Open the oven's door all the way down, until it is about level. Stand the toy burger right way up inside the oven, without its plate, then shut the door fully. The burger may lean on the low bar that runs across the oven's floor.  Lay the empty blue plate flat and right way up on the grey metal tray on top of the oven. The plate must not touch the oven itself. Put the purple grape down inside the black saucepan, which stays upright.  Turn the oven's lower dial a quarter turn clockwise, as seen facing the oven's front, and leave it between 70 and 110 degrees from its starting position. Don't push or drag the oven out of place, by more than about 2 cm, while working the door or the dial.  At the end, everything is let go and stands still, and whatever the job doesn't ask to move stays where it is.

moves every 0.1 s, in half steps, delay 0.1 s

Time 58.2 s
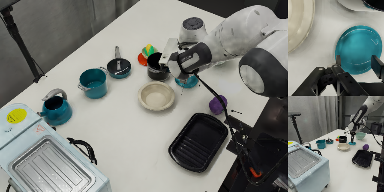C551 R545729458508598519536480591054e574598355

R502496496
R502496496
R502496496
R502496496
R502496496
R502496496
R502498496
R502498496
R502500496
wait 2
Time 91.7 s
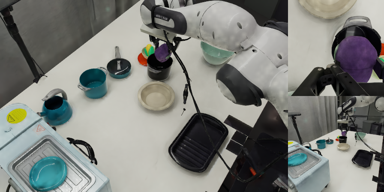C551 R519704472498600501413498550056e566613363

R495502510498506496490
R496500506498506496490
R498500502496506496490
R498498502498504496490
hold
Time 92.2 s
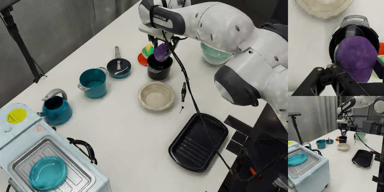C551 R518704472499600500414499552056e566616364

hold
hold
hold
R504500500
R504500500
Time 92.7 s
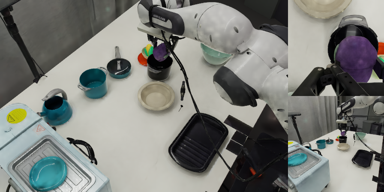C551 R517704473500600500415500552056e566617365

R504500500
hold
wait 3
R494520498
R488540501
R488560503
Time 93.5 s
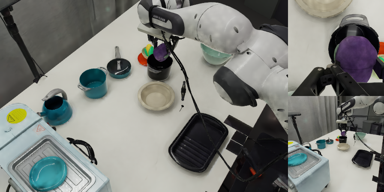C551 R517706472501600499415501552056e565618365

R490572507
R493574510
R495568512
R495552510
R493542510
